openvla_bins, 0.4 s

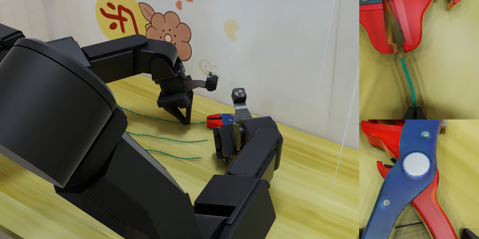R 126 55 1176, -13 18 98, 98 -11 15, 72. L 14 1 1249, 30 80 52, -18 58 -79, 2. Camera 736, 0 -82 -57

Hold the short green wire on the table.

128 128 128 128 128 128 182 131 128 129 128 128 128 0
